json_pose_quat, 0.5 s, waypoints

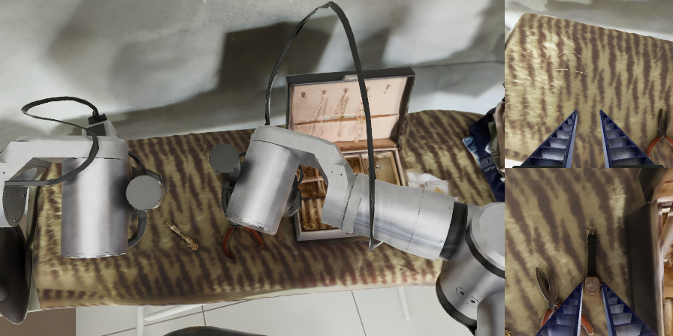R 408 11 15, 27 4 -96, 13 -99 0, 27. L 366 227 93, 36 20 -91, 47 -88 -1, 32. Camera 139 -8 781, 41 6 -91, 15 -99 0
{"right": {"position": [0.408, 0.011, 0.015], "rotation": [0.009, -0.988, -0.064, -0.140], "gripper": 0.027}, "left": {"position": [0.366, 0.227, 0.093], "rotation": [0.053, -0.950, -0.234, -0.200], "gripper": 0.032}}

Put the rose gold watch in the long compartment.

{"right": {"position": [0.408, 0.012, 0.037], "rotation": [0.009, -0.988, -0.065, -0.139], "gripper": 0.000}, "left": {"rotation": [0.049, -0.951, -0.233, -0.195]}}
